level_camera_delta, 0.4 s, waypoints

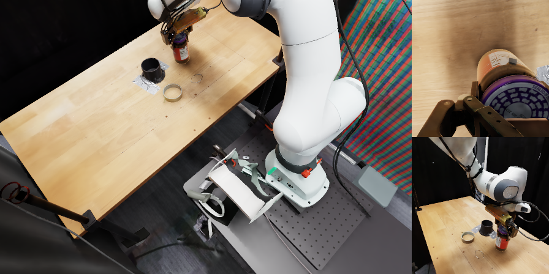R -120 824 875, 3 100 -1, -78 2 -63, 71. Camera 913, -1 89 46, 100 1 0

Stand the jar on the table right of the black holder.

R498497503501499503460
